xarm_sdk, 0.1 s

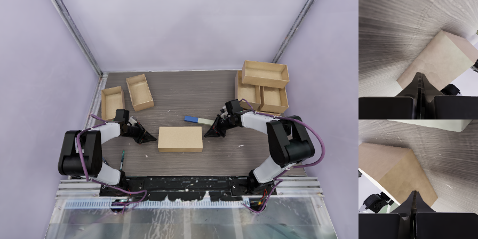R 253 -108 44, 10 67 -74, -42 -65 -64, 0. L 240 170 35, 21 -64 -74, 59 -52 62, 0. Camera -113 16 856, 49 2 -87, 0 -100 -3
right.set_servo_cartesian([252.6, -108.3, 44.3, -139.2, 12.3, -22.4])
right.set_gripper_position(0)
left.set_servo_cartesian([239.8, 170.4, 34.6, 140.1, 15.4, 35.9])
left.set_gripper_position(0)

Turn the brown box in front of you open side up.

right.set_servo_cartesian([238.6, -110.9, 33.1, -141.4, 13.7, -22.8])
